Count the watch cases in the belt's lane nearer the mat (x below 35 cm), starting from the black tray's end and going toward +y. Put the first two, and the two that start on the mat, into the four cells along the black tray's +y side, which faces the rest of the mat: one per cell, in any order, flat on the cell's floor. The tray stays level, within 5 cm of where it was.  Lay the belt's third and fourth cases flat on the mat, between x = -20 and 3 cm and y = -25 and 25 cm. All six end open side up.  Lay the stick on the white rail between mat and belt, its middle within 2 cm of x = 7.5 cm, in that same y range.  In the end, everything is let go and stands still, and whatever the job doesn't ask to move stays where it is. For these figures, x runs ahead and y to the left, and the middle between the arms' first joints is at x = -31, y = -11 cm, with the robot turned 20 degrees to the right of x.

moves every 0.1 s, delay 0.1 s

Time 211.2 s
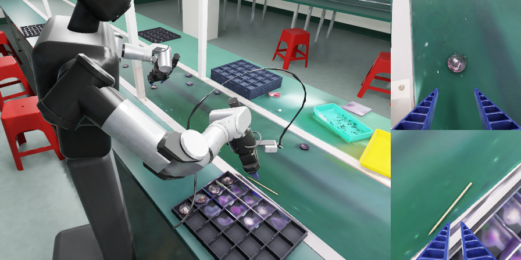C537 R563689424548587497493500400018e495613374 L445687615470575559589500546058e411609549

R506500503499511498500 L498503505
R505500501500511498500 L498502505
R506500500500514498500 L498502505
R504500503500510498500 L497502504
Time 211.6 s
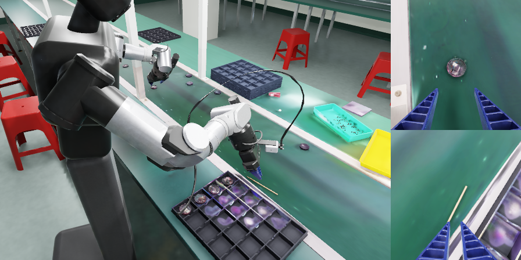C537 R566690425550586485471500404018e496614384 L443689618470574559589500546058e412609549

R505500501499508498500 L498503504
R504503500499509499500 L498503505
R505502502499509499500 L498503505
R504501501499507499500 L498502504
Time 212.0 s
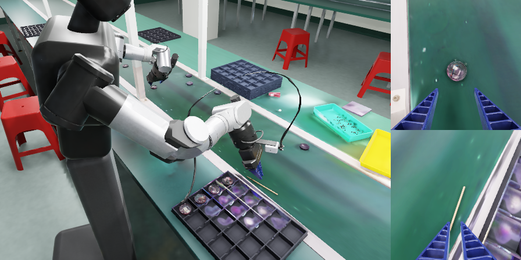C537 R567691426549584478460499408018e496614390 L443690619470575559589500546058e412609549

R503500501500504499500 L499501502
R502499501
R502498501
R501498501
